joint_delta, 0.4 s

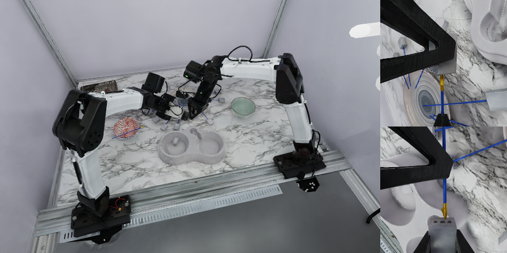R joints 47 124 107 -61 -22 9, 273 -13 105, -13 40 -91, 62 -68 -39, 23. L joints -40 108 72 -16 25 95, 319 40 101, 16 -68 -72, -53 56 -64, 1. Camera -263 151 768, 58 -16 -80, -27 -96 0

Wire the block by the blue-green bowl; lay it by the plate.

R499500501498501498486 L495494494504498501499
